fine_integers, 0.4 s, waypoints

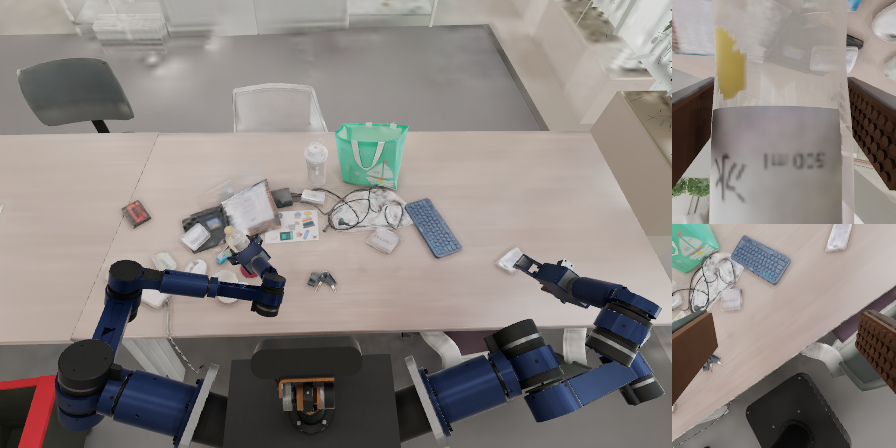R 236 -510 517, 56 -1 -83, -53 -77 -35, 75. L 542 250 196, 70 44 -56, -62 76 -18, 61. Camera -174 -27 1368, 56 -3 -83, -4 -100 1
23612,-50998,51665,-26637,9691,-8317,7540,54172,25037,19565,-8249,20124,1964,6087

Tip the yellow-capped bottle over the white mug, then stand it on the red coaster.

23611,-50999,51664,-26637,9692,-8316,7540,56648,25678,14484,-7726,19773,4258,5024
